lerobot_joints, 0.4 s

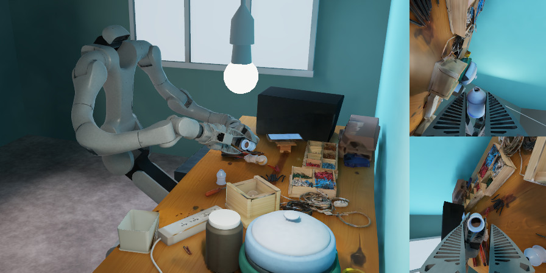R joints -67 -42 -16 -100 142 -46 -39, 564 -12 193, 41 80 -43, -10 -43 -90, 56. L joints 73 27 11 -67 -148 59 16, 594 45 167, 55 -83 3, 37 28 89, 41. Camera 1074 -1590 828, -36 87 -34, 92 39 0
{"right_j1.pos": -66.8, "right_j2.pos": -42.1, "right_j3.pos": -16.3, "right_j4.pos": -99.7, "right_j5.pos": 141.6, "right_j6.pos": -46.1, "right_j7.pos": -38.6, "right_grip.pos": 47, "left_j1.pos": 72.9, "left_j2.pos": 26.7, "left_j3.pos": 11.1, "left_j4.pos": -66.5, "left_j5.pos": -148.2, "left_j6.pos": 58.8, "left_j7.pos": 15.6, "left_grip.pos": 34}

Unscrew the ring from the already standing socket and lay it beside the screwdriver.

{"right_j1.pos": -63.5, "right_j2.pos": -38.8, "right_j3.pos": -19.4, "right_j4.pos": -95.8, "right_j5.pos": 138.6, "right_j6.pos": -46.5, "right_j7.pos": -37.1, "right_grip.pos": 47, "left_j1.pos": 72.9, "left_j2.pos": 26.7, "left_j3.pos": 11.1, "left_j4.pos": -66.5, "left_j5.pos": -148.2, "left_j6.pos": 58.8, "left_j7.pos": 15.7, "left_grip.pos": 25}
